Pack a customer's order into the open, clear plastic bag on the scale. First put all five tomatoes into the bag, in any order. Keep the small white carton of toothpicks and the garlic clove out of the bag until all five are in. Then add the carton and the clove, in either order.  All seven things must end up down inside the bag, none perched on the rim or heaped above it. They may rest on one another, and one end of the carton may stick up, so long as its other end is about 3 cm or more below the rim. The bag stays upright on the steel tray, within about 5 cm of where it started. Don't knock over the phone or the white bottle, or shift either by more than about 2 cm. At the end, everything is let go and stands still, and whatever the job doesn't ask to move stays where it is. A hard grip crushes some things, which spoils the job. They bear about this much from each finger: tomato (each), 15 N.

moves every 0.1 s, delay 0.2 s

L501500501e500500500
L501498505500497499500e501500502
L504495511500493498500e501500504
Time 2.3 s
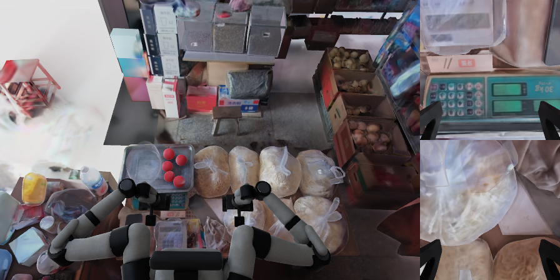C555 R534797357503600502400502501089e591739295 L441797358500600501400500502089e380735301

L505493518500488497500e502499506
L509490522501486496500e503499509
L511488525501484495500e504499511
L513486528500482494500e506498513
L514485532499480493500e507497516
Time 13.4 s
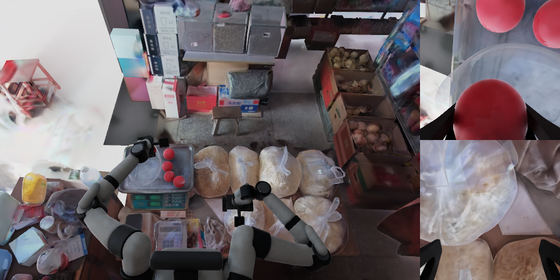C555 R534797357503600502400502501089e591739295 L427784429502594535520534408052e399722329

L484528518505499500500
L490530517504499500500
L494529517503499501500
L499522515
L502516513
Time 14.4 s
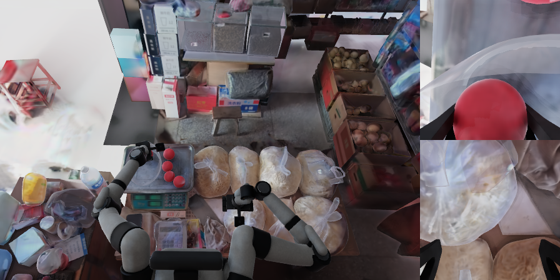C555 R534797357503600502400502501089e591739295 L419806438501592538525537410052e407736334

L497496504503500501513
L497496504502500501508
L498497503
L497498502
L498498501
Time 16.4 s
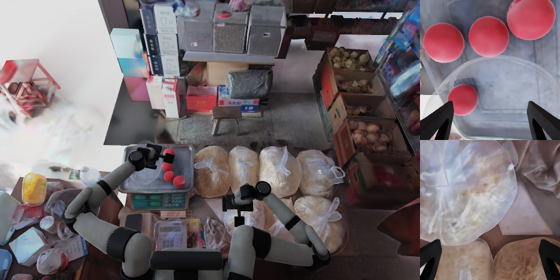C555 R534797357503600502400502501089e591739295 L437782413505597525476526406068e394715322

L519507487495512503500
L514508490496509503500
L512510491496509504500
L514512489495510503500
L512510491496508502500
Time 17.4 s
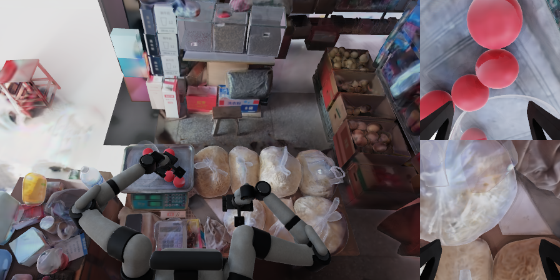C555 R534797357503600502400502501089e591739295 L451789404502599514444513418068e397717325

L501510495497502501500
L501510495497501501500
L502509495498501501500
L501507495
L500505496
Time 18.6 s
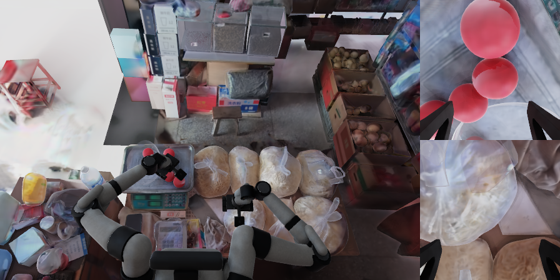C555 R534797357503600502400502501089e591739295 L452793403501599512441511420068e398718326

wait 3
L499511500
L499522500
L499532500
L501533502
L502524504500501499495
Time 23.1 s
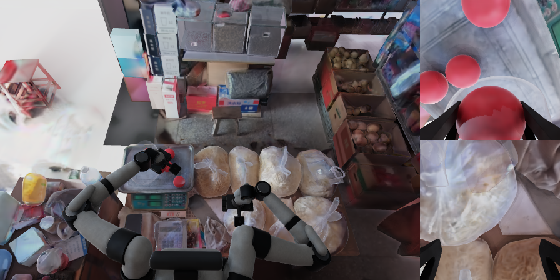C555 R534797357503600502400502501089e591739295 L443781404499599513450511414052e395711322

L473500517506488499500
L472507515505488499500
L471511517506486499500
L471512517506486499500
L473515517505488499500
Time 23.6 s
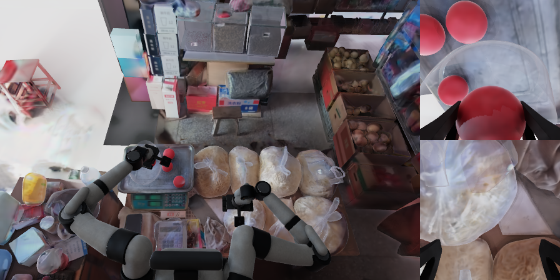C555 R534797357503600502400502501089e591739295 L430780411497598521471519406052e393711320

L474518519505488499500
L474521520505488499500
L484515514504492499500
L486517514504494500500
L483521518505493500500
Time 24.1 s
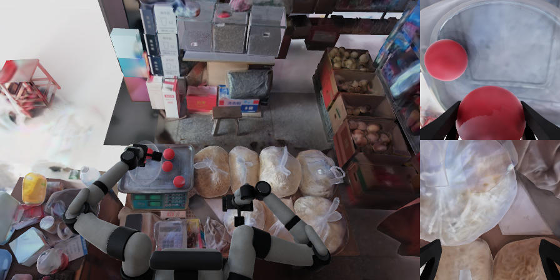C555 R534797357503600502400502501089e591739295 L416789418494596526493525404052e394717322

L482522519505492500500
L486527513502494500500
L491526513502497501500
L495520513503499501500
L498516510
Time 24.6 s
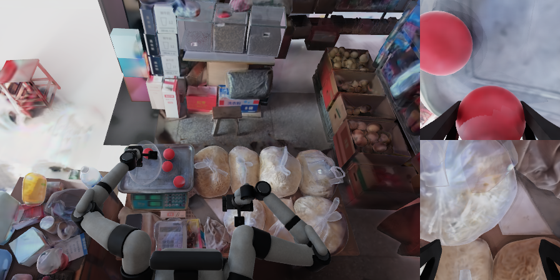C555 R534797357503600502400502501089e591739295 L409800424491595529504529404052e396725326

L499509508
L499503506
L500499505
L499498505
L498498505502500501514
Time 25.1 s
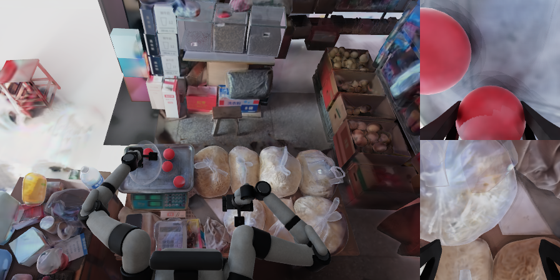C555 R534797357503600502400502501089e591739295 L408806427491595529505530405052e399729328

L499499504502500501512
L499500502501500500508
hold
hold
hold
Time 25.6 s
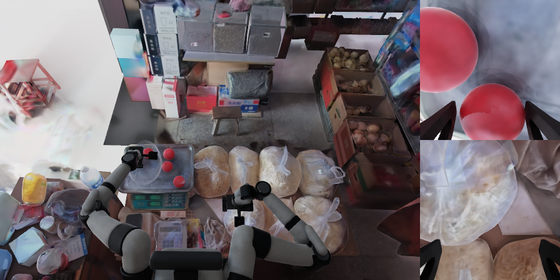C555 R534797357503600502400502501089e591739295 L408805428491595531505531405063e399729328

L502489496
L504478492
L512462487499500501500
L517454484498501501500
L530455484498503501507
L537460483497503502507
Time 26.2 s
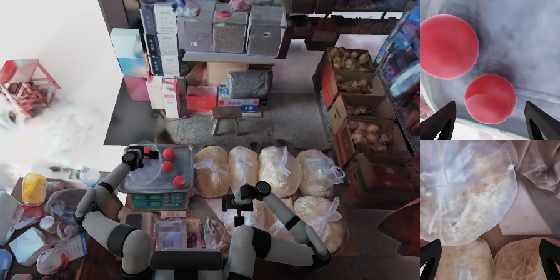C555 R534797357503600502400502501089e591739295 L411797425490595531503532405063e397724326

L539475484495504502500
L539484488496504501500
L537490490496504501500
L527494491497503501500
L529497494497503502500
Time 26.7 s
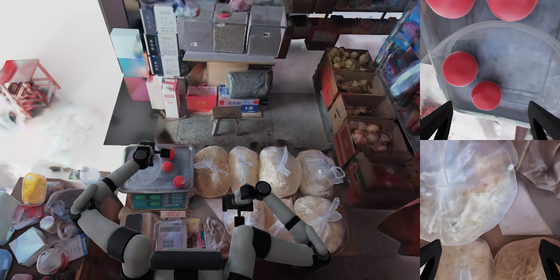C555 R534797357503600502400502501089e591739295 L428783418489596527497527404069e397715326

L532501494497503502500
L537503493496505502500
L530508495497504502500
L521510498498502501500
L514513499497501501500
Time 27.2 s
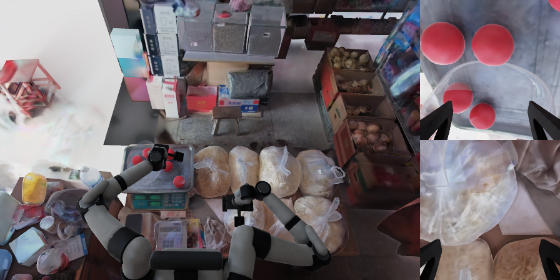C555 R534797357503600502400502501089e591739295 L443784415488596524490523403069e403716330

L507509498
L504512496
L501512497
L499513498
L499511498
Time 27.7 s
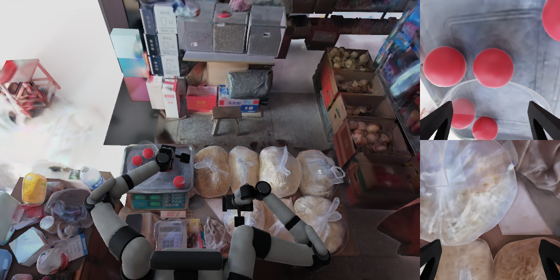C555 R534797357503600502400502501089e591739295 L449787415488597523488522403069e406718333

L500509499
L501508500
L501508499
L500507499499501501500
L500507499
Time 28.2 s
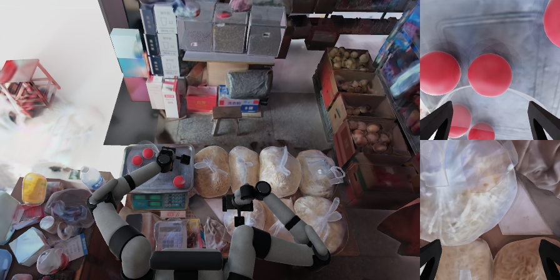C555 R534797357503600502400502501089e591739295 L449791415488597522489520403069e407720334

L500505499
L501504498
L500503498
L499502498
L499502498
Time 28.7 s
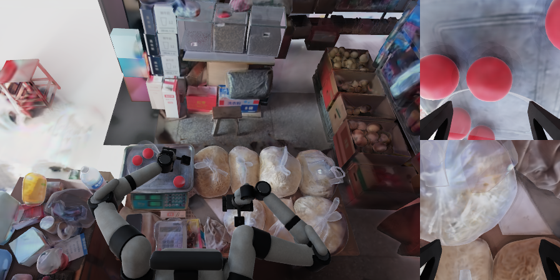C555 R534797357503600502400502501089e591739295 L449793415487597521488520403069e408721334

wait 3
L498511504
L497521508
L496529507
L498529506
L499521507501500499495
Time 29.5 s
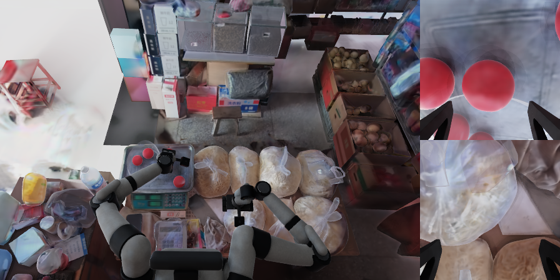C555 R534797357503600502400502501089e591739295 L448799417486597521488519403069e409724335

L499516505501500499495
L501507503500500499495
L501501502500499500495
L501498502500499500495
L501498501500499500495
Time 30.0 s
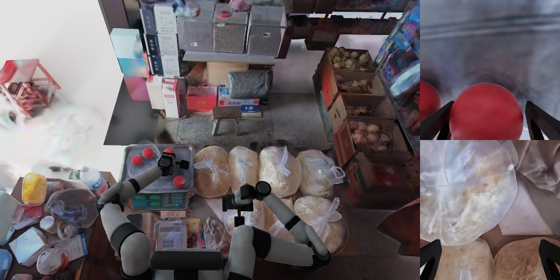C555 R534797357503600502400502501089e591739295 L447808418487597521487519403063e411730336

L500498501500499500495
L499498501500499500495
L500498502500500500495
L500498502500500499495
L500498501500500500495
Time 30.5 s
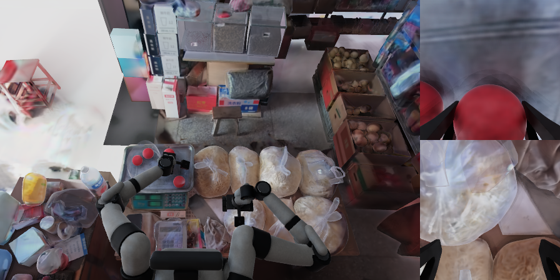C555 R534797357503600502400502501089e591739295 L447808419487597521487519403055e411730336

L499499500500500500495
L500500499500500500495
L500500499500500500495
L500501499500500500508
L502489497
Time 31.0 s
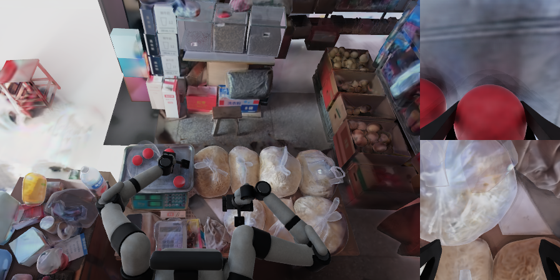C555 R534797357503600502400502501089e591739295 L447808419487597521488520403052e411729336

L503477495
L504464494
L504459494
L502474496
L499491498
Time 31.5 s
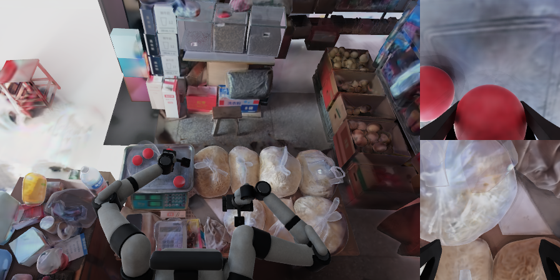C555 R534797357503600502400502501089e591739295 L449799417487597522487520403052e410726335

L499501497
L499503497
L500502497
L500502497
L500502498
hold
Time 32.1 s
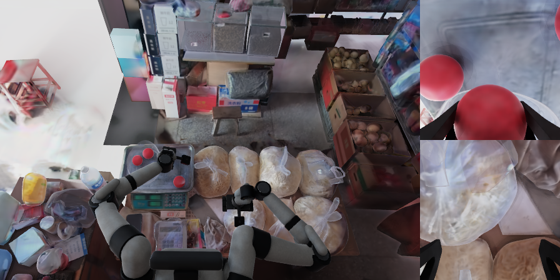C555 R534797357503600502400502501089e591739295 L449794417487596523487521403052e409722335

hold
L500489497
L500476495500500499500
L494464496502501496500
L487457499504501494500
L473464503505500492500
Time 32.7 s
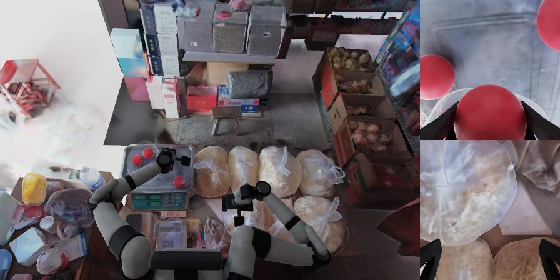C555 R534797357503600502400502501089e591739295 L449791414488597520488518403052e406720333

L467473504505501491500
L464488507505501489500
L463501507505501488500
L468515510504501489500
L471524512503500491500
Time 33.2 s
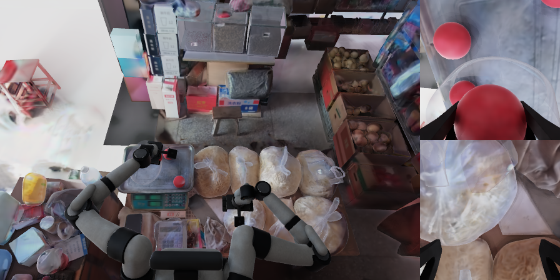C555 R534797357503600502400502501089e591739295 L437778415505597526489526404052e395714324

L483531514503500493500
L495533514503501494500
L500534515503501495500
L502520512503501497500
L503517511
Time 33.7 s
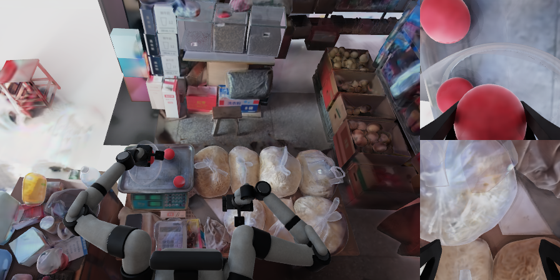C555 R534797357503600502400502501089e591739295 L427791420519594528493530405052e392722322

L504519515503501499500
L507520516503501499500
L507522510
L506512508
L504503508
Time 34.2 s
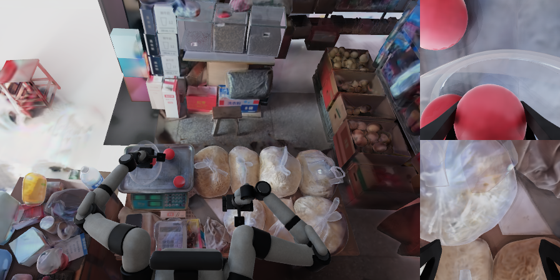C555 R534797357503600502400502501089e591739295 L428803424521594528493530405052e396730325

L502498508503500500500
L500496507
L500496506503500500514
L500495505503500500512
L500496505502501500507
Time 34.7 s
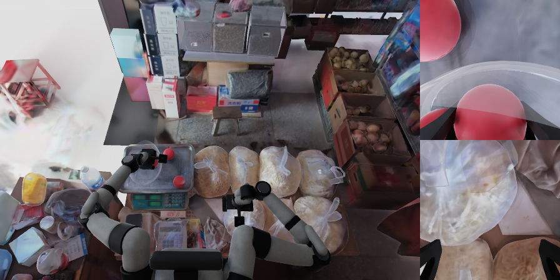C555 R534797357503600502400502501089e591739295 L429807425521594528493530405054e398733327

L500497504
L499497503
L500499502
L498488498
L496477494
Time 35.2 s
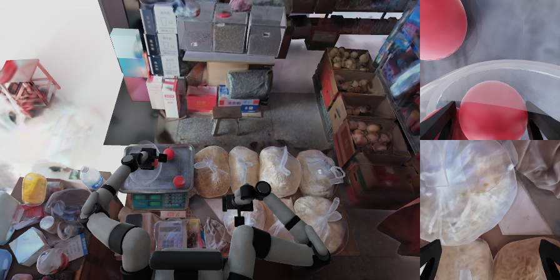C555 R534797357503600502400502501089e591739295 L429806426522593529493531405063e398732326

L495461490499499502512
L493450489499497503512
L502453492497497504508
L506462496495497506500
L517477502493496507500
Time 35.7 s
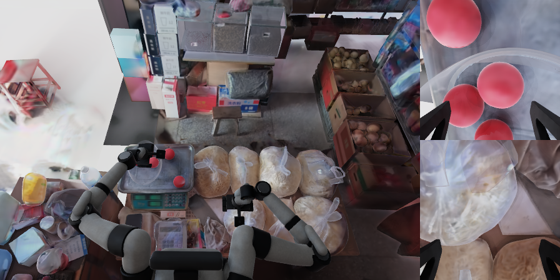C555 R534797357503600502400502501089e591739295 L428790423518593531494532406074e395724324

L528485507493496508500
L535496514493496508500
L534503517493495509500
L532508515493495509500
L531511513494497507500
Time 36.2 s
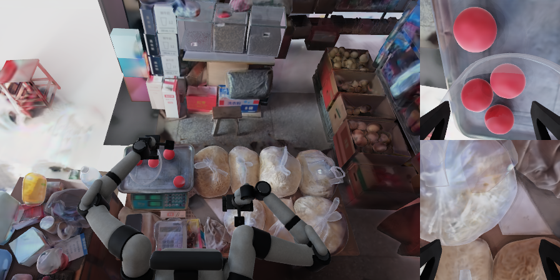C555 R534797357503600502400502501089e591739295 L436782427502597522500522403075e404719332

L524512512495498505500
L518513508495498504500
L514511505496498503500
L512508505497498503500
L509506504
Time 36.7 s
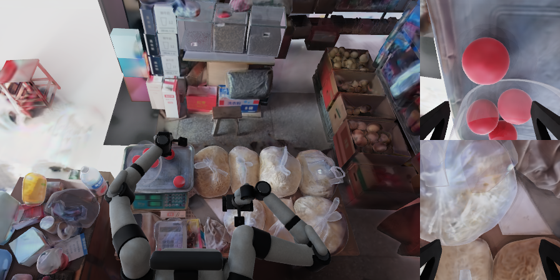C555 R534797357503600502400502501089e591739295 L446788433490598514504515401075e422722342

L506506502
L502506500
L500507500
L500508499498499501500e508499502
L502508500e510499503
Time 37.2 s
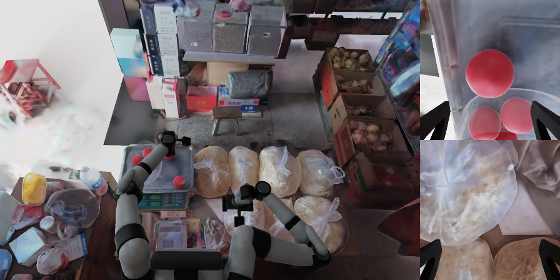C555 R534797357503600502400502501089e591739295 L449791435487598513505513401075e428723345

L503505501
L504502502
L502502501
hold
hold
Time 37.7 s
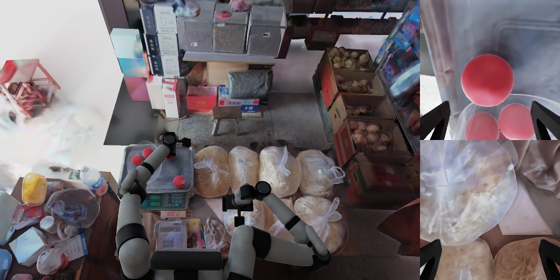C555 R534797357503600502400502501089e591739295 L449794435487599511506511401075e431724346

hold
L498508503
L495517505
L495528503
L497534500
L500529499498500500495
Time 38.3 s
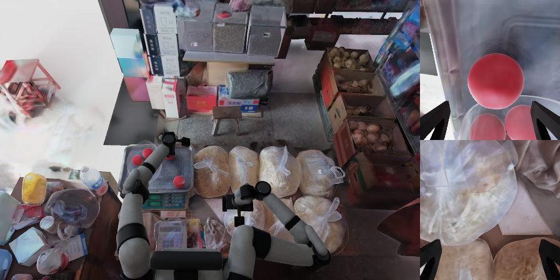C555 R534797357503600502400502501089e591739295 L447797438486598512506513401075e434725346

L502521499499500500495
L505510499500501499495
L503505499500501499495
L500502499499500500495
L500502499499500500495
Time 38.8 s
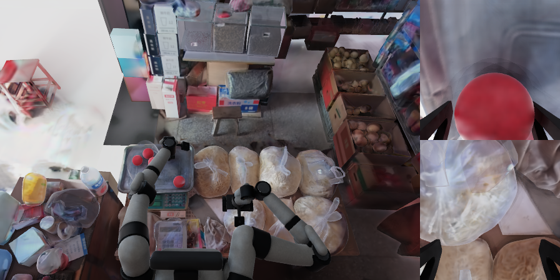C555 R534797357503600502400502501089e591739295 L447806438486598511506512401069e439729347

L500502498499500500495
L501502498499500500495
L500501498500500500495
L500502499500500500495
L501501499499500499495
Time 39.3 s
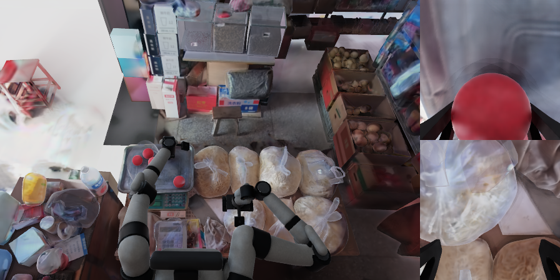C555 R534797357503600502400502501089e591739295 L447806438486598511506512401060e439729347

L500501499499499500495
L500501499500500500495
L500500500500500500495
L500500500500500500495
L500500500500500500495
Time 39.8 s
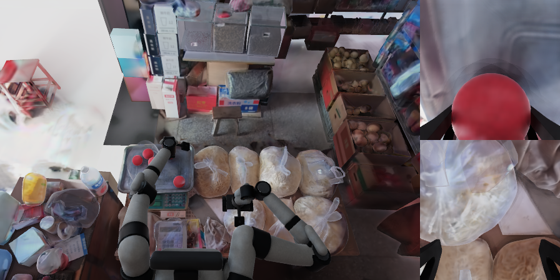C555 R534797357503600502400502501089e591739295 L447807438486598511506512401055e439729347

L501489498500500500508
L503476498
L504464498
L502454501
L500466503
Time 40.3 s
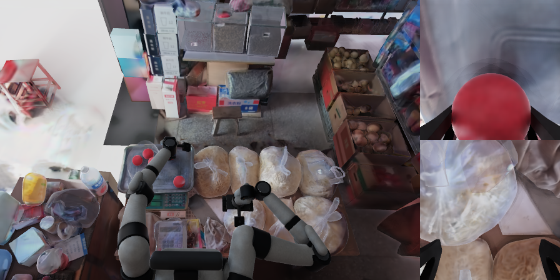C555 R534797357503600502400502501089e591739295 L448804436487599510505510401055e436728347

L498484503
L499497500
L498499499
L499499499
L498499499
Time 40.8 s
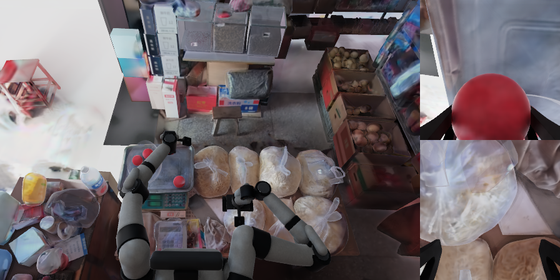C555 R534797357503600502400502501089e591739295 L449793437487598512505513401055e433723346

hold
hold
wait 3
L501488498
L501476496500499500500
L494464494500497501500
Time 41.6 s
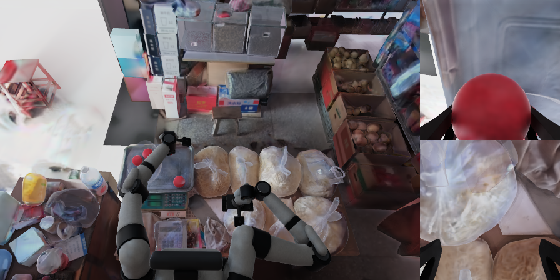C555 R534797357503600502400502501089e591739295 L449793436486599511505512401055e432722346

L488460493500496501500
L477470488499494502500
L470480484498492502500
L475489487498493502500
L474494488498493502500e490486493
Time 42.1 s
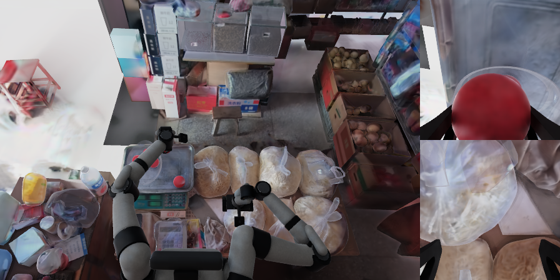C555 R534797357503600502400502501089e591739295 L444781431485599507512509401055e425715343

L473498486498493502500e490486492
L469499485498492502500
L472497492501493502500
L475503491500494502500
L477509489499495501500
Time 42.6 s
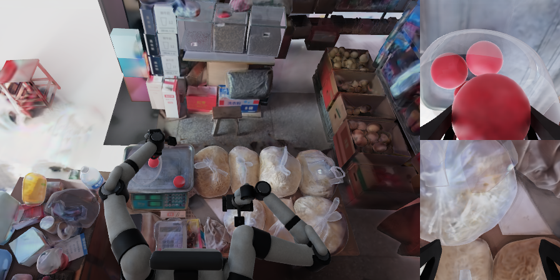C555 R534797357503600502400502501089e591739295 L430781422482598498526502403055e419711340

L473514487498494501500
L476512491499495502500e495498496
L479518491499496502500e497501497
L481521493500496501500
L481521494501496501500
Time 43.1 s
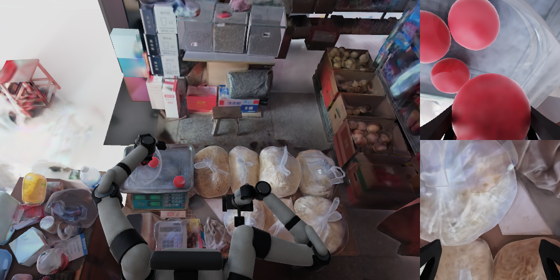C555 R534797357503600502400502501089e591739295 L418787416480598492535499406055e414711337

L481526492500497501500
L483528493500498501500
L490524497
L493519500
L496511502
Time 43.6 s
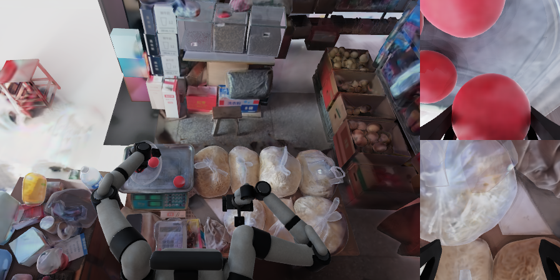C555 R534797357503600502400502501089e591739295 L410799412478597489539499408055e412716336

L498505504
L500501505
L500499505
L500499504501500500514
L500499504501500500512
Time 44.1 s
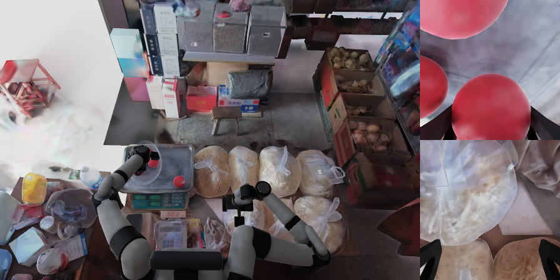C555 R534797357503600502400502501089e591739295 L409803411479597489540498409055e412718336

L501499504501500500507
L502499504
L501499503
hold
L502488502501501500500
